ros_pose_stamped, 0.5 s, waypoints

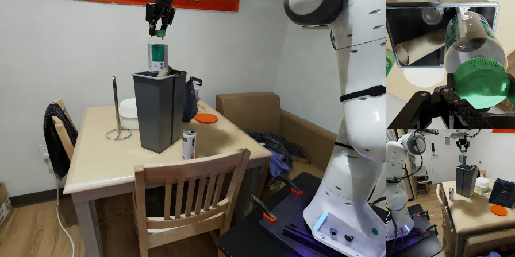R 699 164 514, 26 8 -96, -33 95 -1, 60. Camera -55 641 525, 67 -61 -42, -66 -75 5
pose: {position: {x: 0.6994, y: 0.1635, z: 0.5136}, orientation: {x: -0.164, y: 0.977, z: 0.020, w: 0.136}}
gripper: {position: 0.0599}

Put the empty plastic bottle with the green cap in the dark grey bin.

pose: {position: {x: 0.7048, y: 0.1664, z: 0.4378}, orientation: {x: -0.165, y: 0.976, z: 0.021, w: 0.143}}
gripper: {position: 0.0202}
